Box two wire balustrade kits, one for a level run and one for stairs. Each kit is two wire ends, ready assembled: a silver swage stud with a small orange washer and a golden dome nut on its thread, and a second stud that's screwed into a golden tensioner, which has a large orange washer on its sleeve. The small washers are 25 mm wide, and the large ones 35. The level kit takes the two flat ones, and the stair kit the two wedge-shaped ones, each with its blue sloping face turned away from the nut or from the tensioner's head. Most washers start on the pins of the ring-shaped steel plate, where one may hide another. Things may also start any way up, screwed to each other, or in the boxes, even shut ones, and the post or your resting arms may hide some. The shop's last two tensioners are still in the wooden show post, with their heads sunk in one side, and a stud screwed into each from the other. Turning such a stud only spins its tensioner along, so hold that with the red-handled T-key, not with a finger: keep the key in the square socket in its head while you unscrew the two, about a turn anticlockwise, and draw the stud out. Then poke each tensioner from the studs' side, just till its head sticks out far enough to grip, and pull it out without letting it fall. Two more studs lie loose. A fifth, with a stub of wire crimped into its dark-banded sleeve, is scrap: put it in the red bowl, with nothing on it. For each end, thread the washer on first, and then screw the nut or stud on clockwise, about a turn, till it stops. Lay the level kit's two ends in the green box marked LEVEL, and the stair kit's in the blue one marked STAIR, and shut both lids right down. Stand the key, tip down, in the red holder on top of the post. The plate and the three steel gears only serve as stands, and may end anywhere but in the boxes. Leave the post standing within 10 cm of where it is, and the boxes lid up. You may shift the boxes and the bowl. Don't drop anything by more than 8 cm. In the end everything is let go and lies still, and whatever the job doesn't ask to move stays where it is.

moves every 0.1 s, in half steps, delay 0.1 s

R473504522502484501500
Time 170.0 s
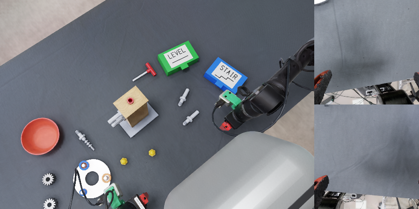C574 R567709293491600500576507565099 L482708225513597518581479555100

R447506545502470504500
R417508572504460508500
R401506586504452508500
R392506591507450508483
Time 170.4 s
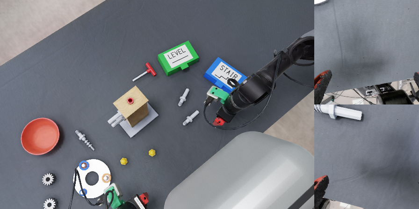C574 R558711302489599498556508582099 L482708225513597518581479555100

R388504590505448509483
R389506586505446509490
R389506589505448509500
R390506584504448508500
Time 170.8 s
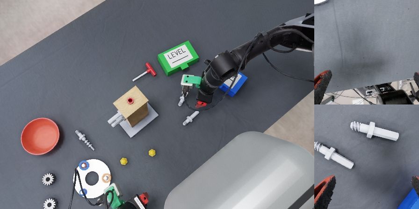C574 R538714319485599496519506598083 L482708225513597518581479555100

R388504583504448508500
R388504583504448508500
R387504582504448508500
R389506576502452507500
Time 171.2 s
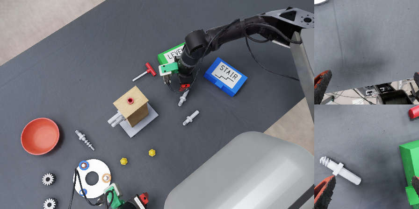C574 R519716337483598493478504598083 L482708225513597518581479555100

R391506570501452508500
R411506550502464507500
R430506535501476506500
R453510515499482504500
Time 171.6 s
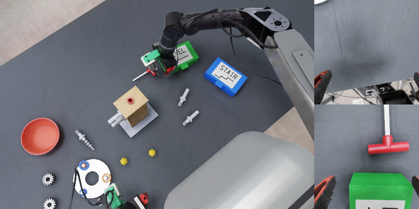C574 R503718350482598489450500587083 L482708225513597518581479555100

R469512511499492502500
R482516504
R492518504
R496512499
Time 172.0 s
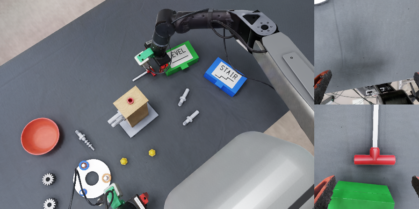C574 R498720353482598488444499583083 L482708225513597518581479555100

R500506500
hold
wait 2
R492520501
R482540501502504501500
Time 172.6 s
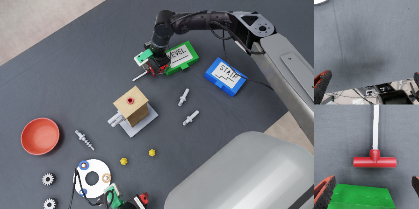C574 R497721353482598488444500583083 L482708225513597518581479555100

R482550491
R487550485
R493538490
R496528495
